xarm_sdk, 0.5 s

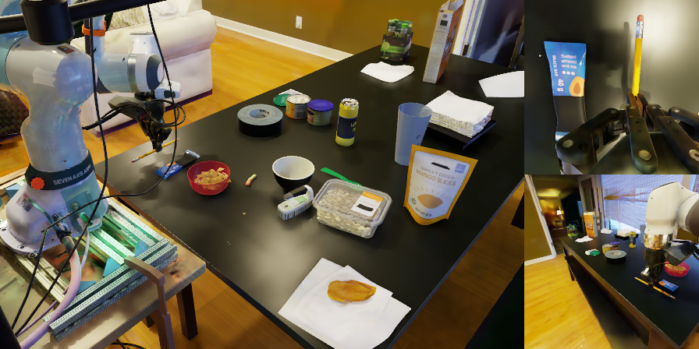R 344 159 41, -1 1 -100, -2 100 1, 6. Camera -312 -816 716, 63 53 -57, 65 -76 0
arm.set_servo_cartesian([343.9, 159.0, 41.2, 179.5, -0.6, -178.9])
arm.set_gripper_position(61)

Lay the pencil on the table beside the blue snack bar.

arm.set_servo_cartesian([351.5, 156.2, 18.8, 179.9, -0.3, -180.0])
arm.set_gripper_position(0)
